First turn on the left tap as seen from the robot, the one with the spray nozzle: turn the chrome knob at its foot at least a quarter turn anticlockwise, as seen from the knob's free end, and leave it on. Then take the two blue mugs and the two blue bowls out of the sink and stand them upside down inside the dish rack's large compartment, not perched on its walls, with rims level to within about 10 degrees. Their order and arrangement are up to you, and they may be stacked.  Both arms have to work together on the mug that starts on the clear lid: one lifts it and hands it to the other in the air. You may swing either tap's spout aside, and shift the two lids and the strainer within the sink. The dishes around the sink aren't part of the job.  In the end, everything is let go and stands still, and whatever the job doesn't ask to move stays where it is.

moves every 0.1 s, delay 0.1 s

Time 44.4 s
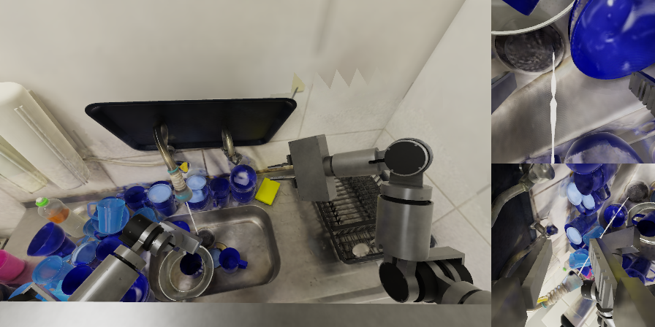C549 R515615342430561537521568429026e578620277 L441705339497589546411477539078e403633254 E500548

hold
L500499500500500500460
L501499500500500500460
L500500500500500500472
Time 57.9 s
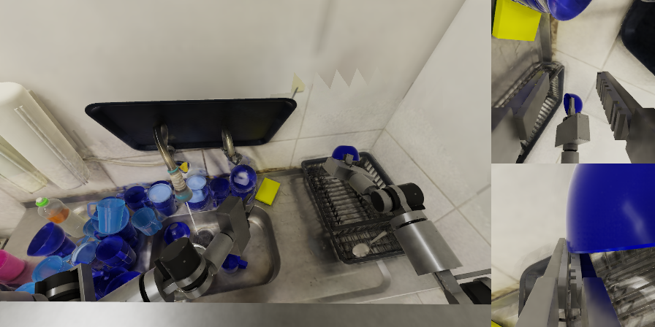C549 R585657396494541591594533491002e612629267 L499652345537534586483411542033e412630256 E500548

L421567516481486522500e497501500
L420567504478487521500e498501501
L422563493476489519500e497501501
L427558482475492517500e496501501
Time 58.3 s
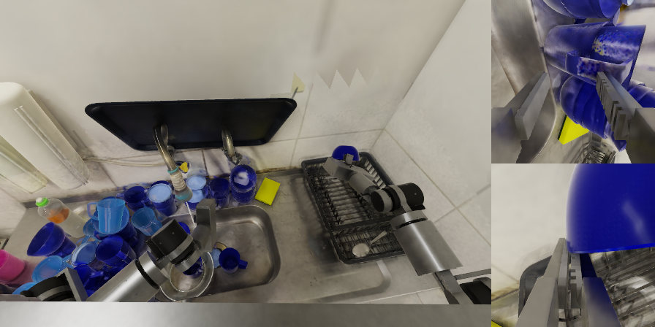C549 R585657396494541591594533491002e612629267 L465681351504565576501424565033e410630256 E500548

L435551474475494514500e496501502
L444544470475496510500e496501502
L453536468477497507500e497501502
L463528469480498505500e497501502
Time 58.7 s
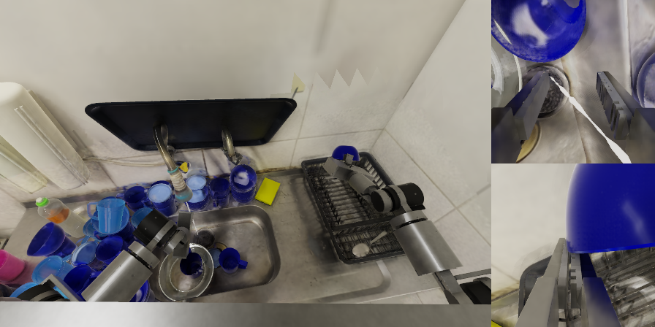C549 R585657396494541591594533491002e612629267 L439702340484587547509454588033e409631257 E500548

L473521473483499503500e498500502
L482514480488499501500e498500501
L490507488493499500500e498500500
L497502495e499500500
